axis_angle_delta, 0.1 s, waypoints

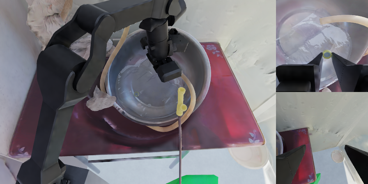R 348 -314 301, 78 -1 -62, -1 -100 1, 86. L 394 87 89, -2 -18 -98, -86 -50 11, 17. Camera 19 89 533, 53 11 -84, 20 -98 0

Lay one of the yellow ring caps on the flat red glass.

right position: 0.0 0.0 0.0; rotation: 0.25 -0.71 -0.66 0.1
left position: -0.3 -4.5 7.4; rotation: -0.65 -0.44 -0.61 13.2; gripper: 1.2
